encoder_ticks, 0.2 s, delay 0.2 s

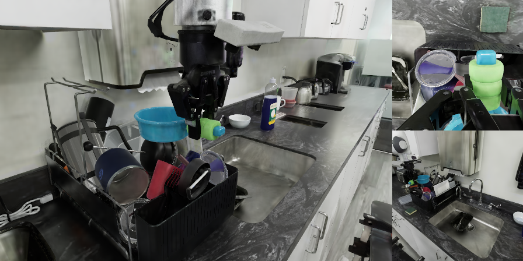R joints 3 2 22 -118 -3 120 30, 506 227 291, 1 -3 -100, 8 100 -3, 36. Camera 282 569 440, 53 -77 -35, -82 -57 0
2078,2075,2304,703,2014,3413,2385,36

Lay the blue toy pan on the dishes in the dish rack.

2093,2133,2308,745,1976,3434,2433,0
